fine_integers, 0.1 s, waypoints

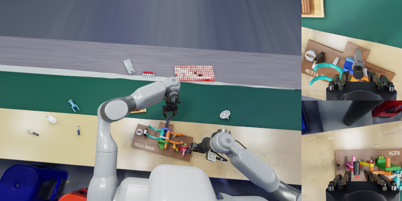R 279 -205 194, 5 26 -97, 17 95 26, 33. L 480 -65 206, -20 -5 -98, 23 -97 0, 45. Camera 69 37 1256, 44 2 -90, 8 -100 1
27918,-20505,19436,2665,30788,4096,3331,47996,-6484,20620,30808,3549,-3233,4499

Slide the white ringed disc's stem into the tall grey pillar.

27907,-20574,19418,2721,30782,4080,3362,47983,-6485,20555,30825,3631,-3215,112
